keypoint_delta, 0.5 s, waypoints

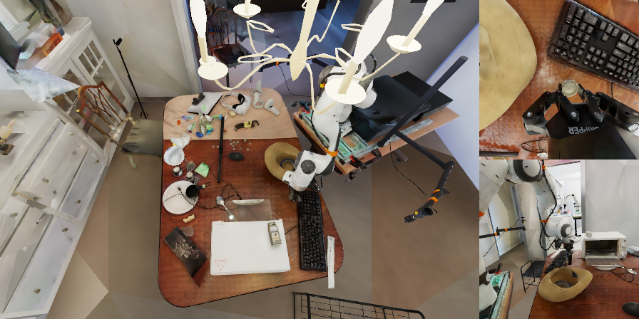R 316 1126 469, 0 100 -1, 24 -1 -97, 43. Camera 1195, 0 84 55, 100 0 0

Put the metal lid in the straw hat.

R515415640500499459498500547
